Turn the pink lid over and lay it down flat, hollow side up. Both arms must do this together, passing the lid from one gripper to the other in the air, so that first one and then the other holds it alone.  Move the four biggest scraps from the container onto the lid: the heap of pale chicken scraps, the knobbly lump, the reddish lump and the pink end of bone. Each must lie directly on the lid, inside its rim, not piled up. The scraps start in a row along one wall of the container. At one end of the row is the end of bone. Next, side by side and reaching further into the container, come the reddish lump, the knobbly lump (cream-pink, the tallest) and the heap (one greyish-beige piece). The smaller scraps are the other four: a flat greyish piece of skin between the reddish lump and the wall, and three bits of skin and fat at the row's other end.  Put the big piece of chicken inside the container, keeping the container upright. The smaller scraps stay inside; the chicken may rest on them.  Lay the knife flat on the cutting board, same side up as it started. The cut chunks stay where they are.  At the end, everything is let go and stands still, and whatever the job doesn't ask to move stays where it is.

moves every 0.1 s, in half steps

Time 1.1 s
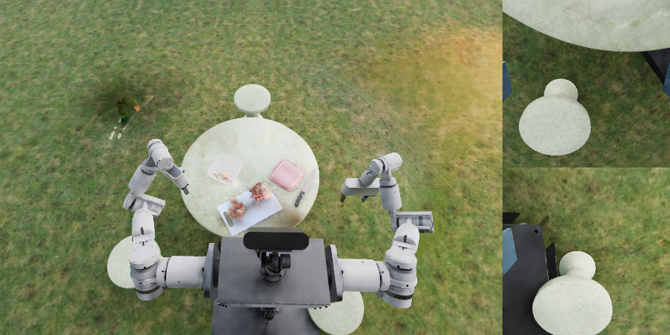C560 R621811378501600497600499497094e649769334 L410785386504600495575494434095e374749353

R493502505499502502500e495500503
R470506522499510507500e480502512 L498504499
R442514538497518513500e463504521 L500504497
R414522549496522517500e446502529
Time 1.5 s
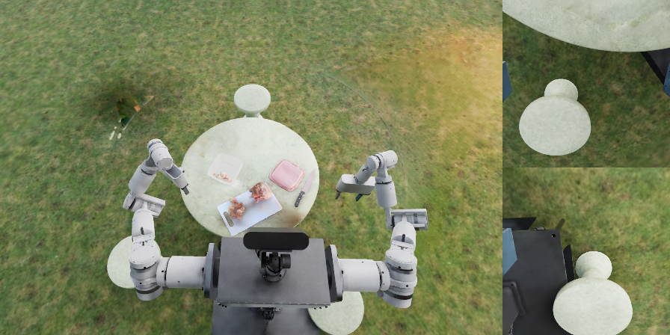C560 R613814383494600495599505488094e643770337 L410785386504600495575494434095e374749353

R394526556493528518500e431500535
R382530554491530518500e420496536
R373532550488530516500e413492535
R372534538484528513500e411486534
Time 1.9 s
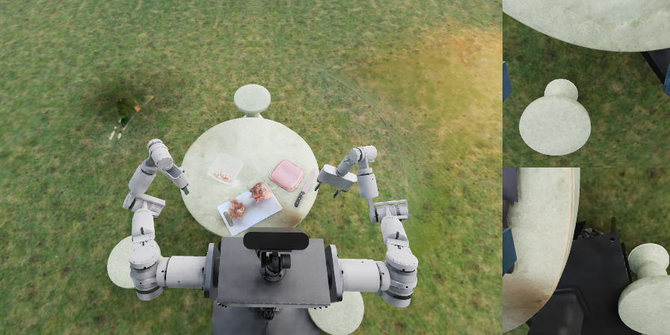C560 R588821393481598489592514464094e626769344 L410785386504600495575494434095e374749353

R372532528485526509500e412482530
R389530517486522504500e423480523
R406524509490516502500e435482517
R429516505493512502500e451486510
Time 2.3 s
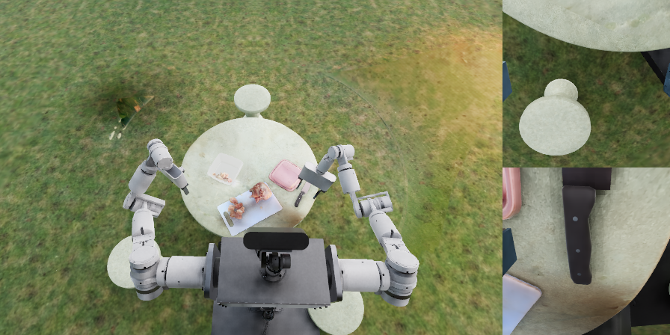C560 R566828396476596483585512449094e611765349 L410785386504600495575494434095e374749353

R456508501494506501500e469490506
R482502501e489496501
R496498502
hold
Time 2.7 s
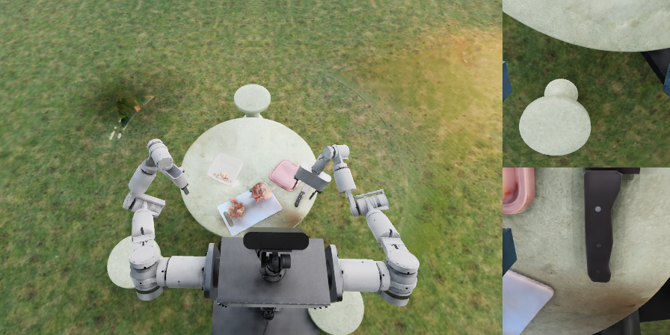C560 R563829396476595481584511447094e608764350 L410785386504600495575494434095e374749353

hold
R498498503
R498498503
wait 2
R500508503500502500475
R502518504500502500475
R502522504502502501460
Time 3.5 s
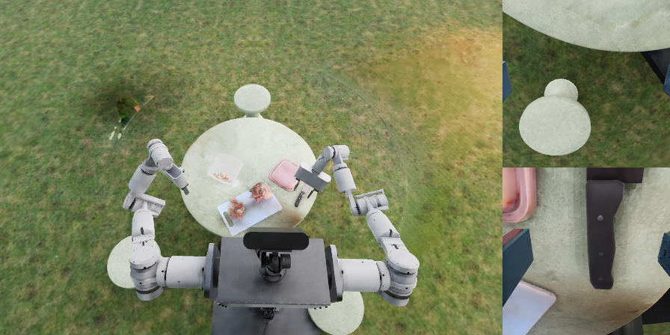C560 R563830397475595482583512446069e608764350 L410785386504600495575494434095e374749353

R502522504500502500471
R502522504500500500473
R500520503500500500485
R500514500500500500493
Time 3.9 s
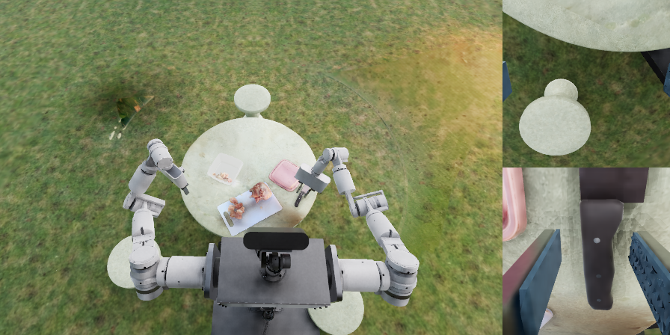C560 R563835398475595483583511446039e607765349 L410785386504600495575494434095e374749353

R500512500
R500514500
R500508500
R500508500
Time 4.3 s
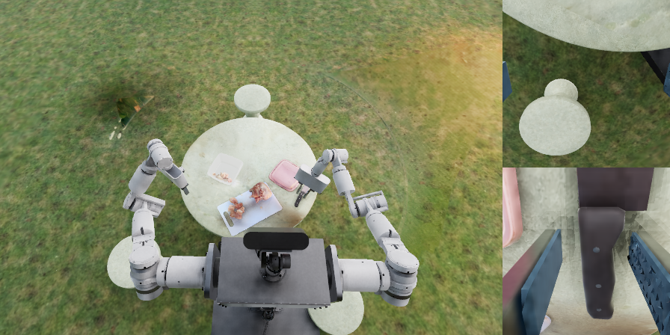C560 R563837398475595483583512446038e607765349 L410785386504600495575494434095e374749353

R500512500
R500508500
R500502500500500500462
R499500502500500500462
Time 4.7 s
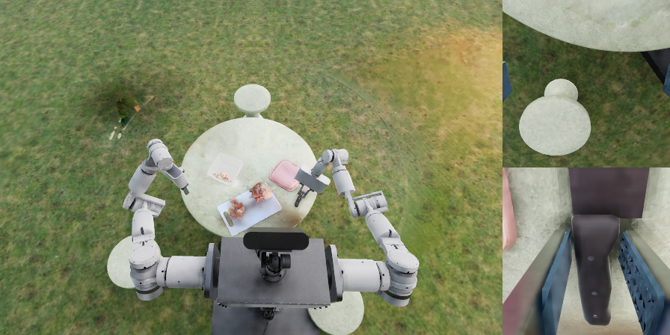C560 R564838398476596483583511445026e607765349 L410785386504600495575494434095e374749353

R501506496500500500474
R500498500500500500477
R500500500500500500477
R500500500500500500477
